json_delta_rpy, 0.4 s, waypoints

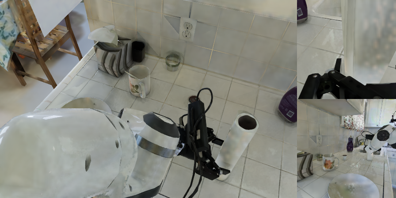R 546 -277 95, 27 -84 -48, -95 -31 0, 87. Camera 160 -187 760, 59 23 -77, 36 -93 0

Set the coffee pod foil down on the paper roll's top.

{"arm": {"position": {"x": 7.2, "y": 96.5, "z": 9.2}, "rotation": {"roll": 0.4, "pitch": 0.5, "yaw": 7.8}, "grip": 0.93}}
